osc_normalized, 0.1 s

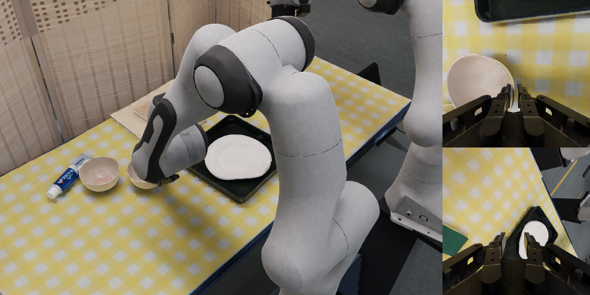R 557 -319 219, -42 40 -82, -62 53 58, 30. L 539 225 53, 22 1 -97, -97 -3 -22, 11. Camera -222 719 1008, 52 -51 -68, -70 -72 0

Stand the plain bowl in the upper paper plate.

[0.000, 0.000, 0.000, 0.003, 0.009, -0.002, 0.28, 0.000, -0.003, 0.002, 0.000, 0.000, 0.000, 1.00]
